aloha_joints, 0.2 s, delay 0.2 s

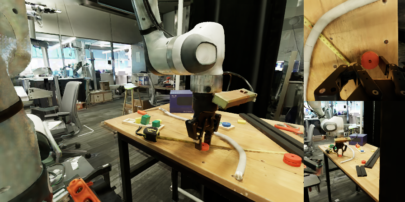R joints -15 8 9 -147 -2 155 -89, 453 -50 32, 0 -1 -100, -99 12 0, 36. Camera 53 -282 267, 63 75 -21, 76 -64 -2
[-0.263, 0.137, 0.149, -2.559, -0.031, 2.713, -1.547, 0.43]

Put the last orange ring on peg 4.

[-0.221, 0.094, 0.180, -2.426, 0.003, 2.553, -1.504, 0.26]
